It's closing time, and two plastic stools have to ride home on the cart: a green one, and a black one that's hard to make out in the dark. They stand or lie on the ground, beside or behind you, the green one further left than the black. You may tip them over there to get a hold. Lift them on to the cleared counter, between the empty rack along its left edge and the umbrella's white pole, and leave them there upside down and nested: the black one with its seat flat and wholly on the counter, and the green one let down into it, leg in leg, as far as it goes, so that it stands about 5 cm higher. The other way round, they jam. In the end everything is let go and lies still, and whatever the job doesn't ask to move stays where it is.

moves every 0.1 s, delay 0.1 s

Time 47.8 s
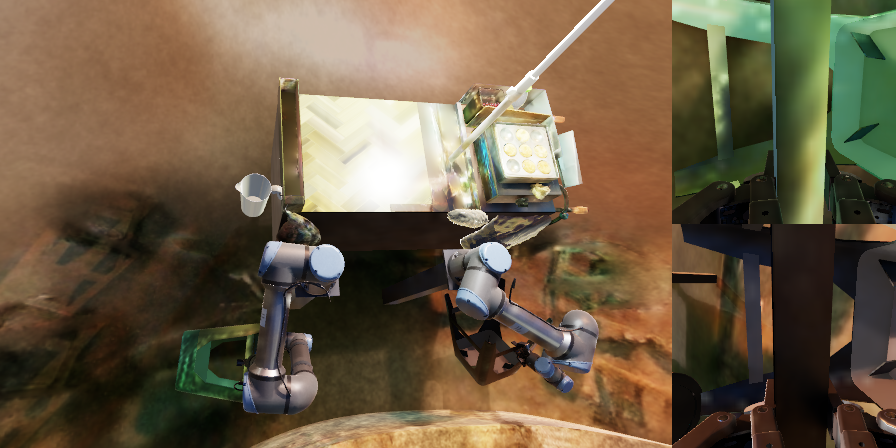C570 R833971243484582555523557421032 L496997228472596501404472504030

R504488491503501501490
R503486491503501501490
R506484490
R506486492
R506485493501500500490
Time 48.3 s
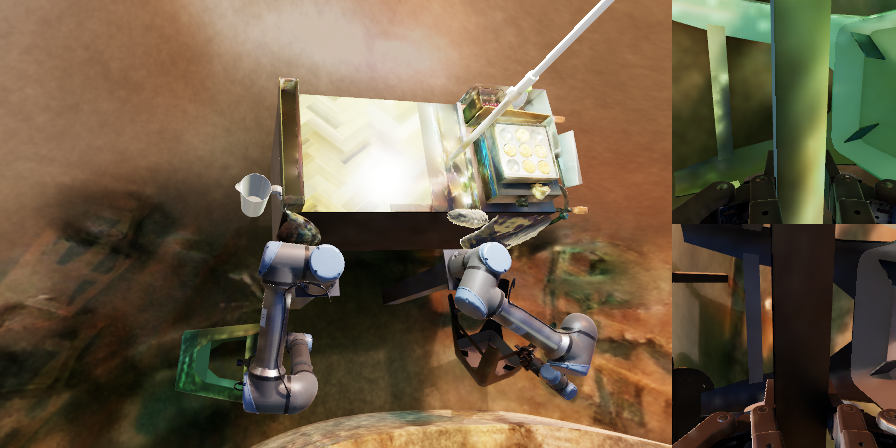C570 R833967239483579559521561424032 L496997228472596501404472504030

R505484494
R504481493502500500490
R504486495
R503492497
R504497498
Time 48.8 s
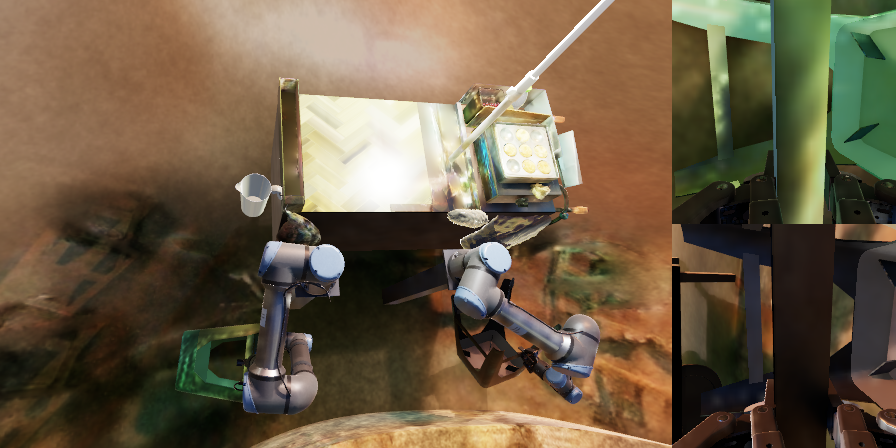C570 R834961237482578560521563425032 L496997228472596501404472504030

R504497498
R503497499
R502497499
R502498499
hold
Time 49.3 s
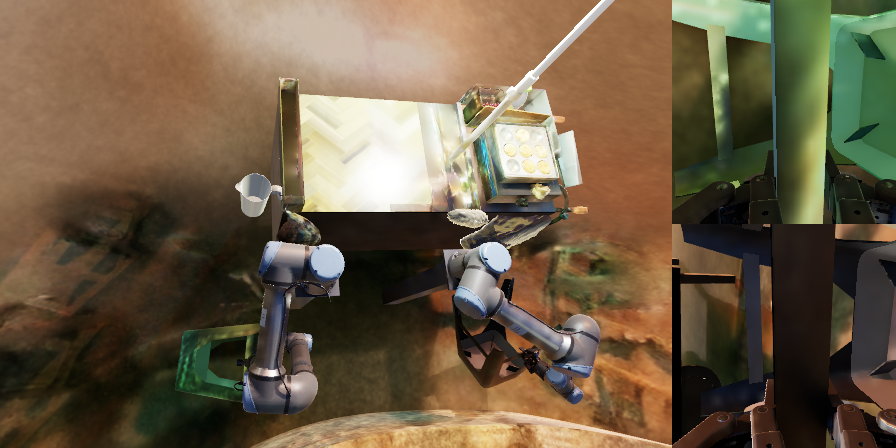C570 R835961237483578560521563425032 L496997228472596501404472504030

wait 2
R496495499501501500490
R492491499501502500490
R489488498501504501490
R489488498501504501490
R489487498501504501490
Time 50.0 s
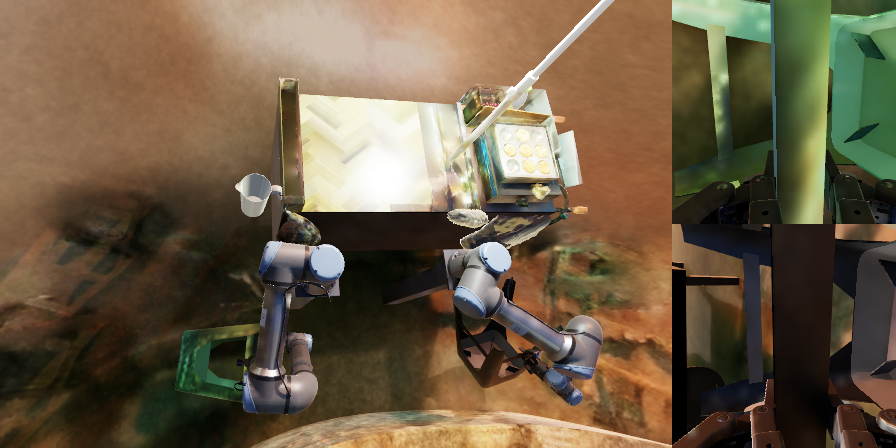C570 R832957236485577562519564425032 L496997228472596501404472504030

R492491499
R492491499501503500490
R491491498501503500490
R489487498501504501490
R490488498501504501490
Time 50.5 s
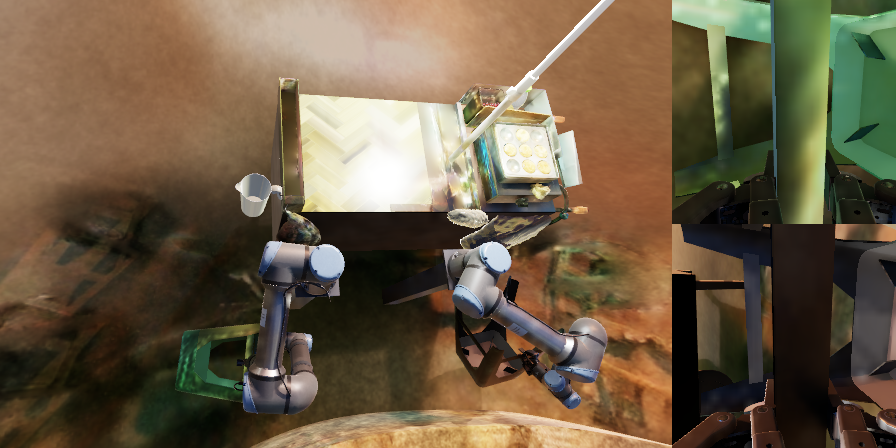C570 R828953236487576564515565425032 L496997228472596501404472504030

R489488499501504501490
R489488499501504500490
R489488498501503500490
R491489498501503500490
R490490499501503501490
